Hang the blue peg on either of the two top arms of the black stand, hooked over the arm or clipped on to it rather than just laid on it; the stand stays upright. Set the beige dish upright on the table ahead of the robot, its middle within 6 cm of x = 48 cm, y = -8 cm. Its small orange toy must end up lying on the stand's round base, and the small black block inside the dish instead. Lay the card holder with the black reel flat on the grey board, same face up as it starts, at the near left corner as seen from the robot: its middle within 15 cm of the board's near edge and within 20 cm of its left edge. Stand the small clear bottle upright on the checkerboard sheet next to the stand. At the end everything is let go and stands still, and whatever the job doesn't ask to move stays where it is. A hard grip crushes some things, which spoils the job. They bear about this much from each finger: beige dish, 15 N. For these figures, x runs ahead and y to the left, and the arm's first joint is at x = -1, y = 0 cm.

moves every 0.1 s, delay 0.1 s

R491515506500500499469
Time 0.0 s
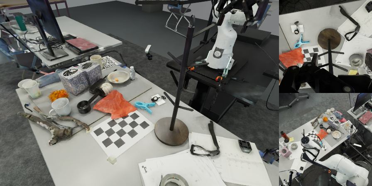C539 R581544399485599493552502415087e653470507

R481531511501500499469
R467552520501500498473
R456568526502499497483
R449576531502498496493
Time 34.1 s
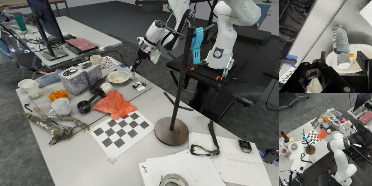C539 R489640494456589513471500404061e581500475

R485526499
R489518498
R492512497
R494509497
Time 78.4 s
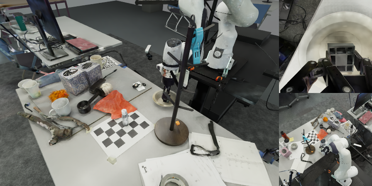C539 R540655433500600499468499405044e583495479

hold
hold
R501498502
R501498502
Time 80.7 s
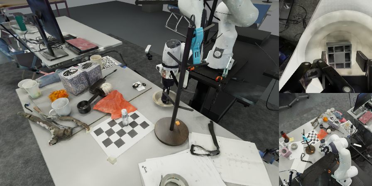C539 R540655433500600500469500405059e584494480

R501449501
R501435504
R506430510
R511430515
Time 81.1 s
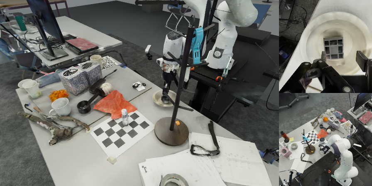C539 R540642432500600501467500405059e590488484

R514442517
R514454517
R510472513
R505486508
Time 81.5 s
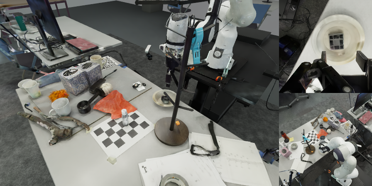C539 R543624436499600502467501406059e604478489

R502495504
hold
R498501499498499498500
R497500498497499499500
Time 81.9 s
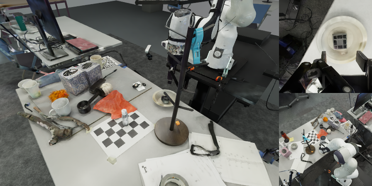C539 R545623437499600502468502405059e608476489

R496500498
R497500498
R497500497
R497500496
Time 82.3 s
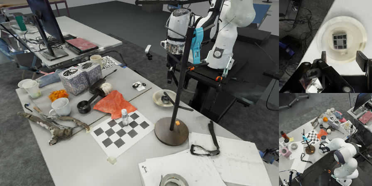C539 R544623437500600501468501405059e608476490

R498500496
R497500497
R498501497
R498501498
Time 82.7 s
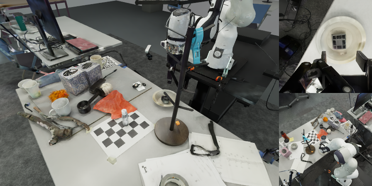C539 R544623437500600500468500405059e608476490

R499501499
hold
hold
hold
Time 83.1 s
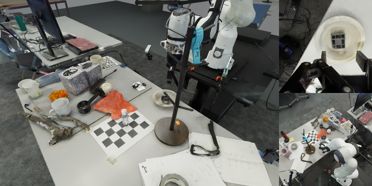C539 R544623437500600500468500405059e608476490

hold
hold
hold
hold
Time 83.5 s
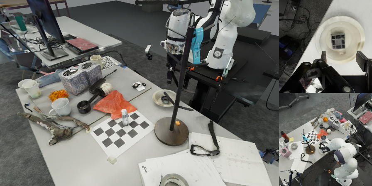C539 R544623436500600500468500405059e608476490

hold
hold
hold
hold
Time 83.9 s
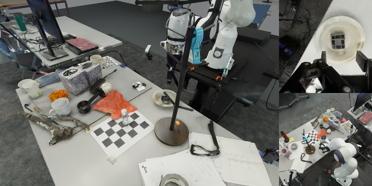C539 R544623436500600500468500405059e608476490

hold
hold
hold
hold
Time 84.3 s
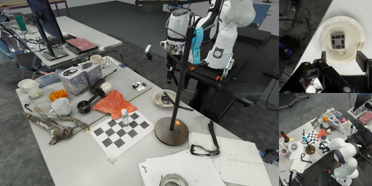C539 R544623436500600500468500405059e608476490

done
